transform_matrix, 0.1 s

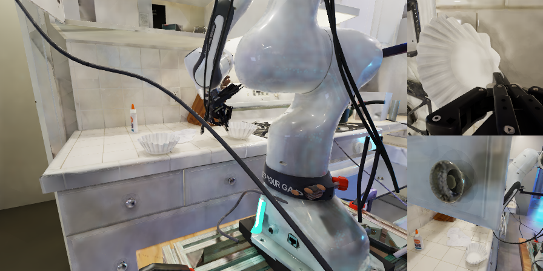R 495 -138 50, 2 -48 -88, -3 88 -48, 1. Camera -270 316 234, 89 -40 -24, -41 -91 0
matrix: -0.999 -0.034 0.022 0.495 -0.040 0.876 -0.481 -0.138 -0.003 -0.481 -0.877 0.050; gripper: 0.001

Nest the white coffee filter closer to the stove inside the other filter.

matrix: -0.980 -0.177 0.096 0.478 -0.201 0.857 -0.475 -0.098 0.002 -0.484 -0.875 0.105; gripper: 0.000
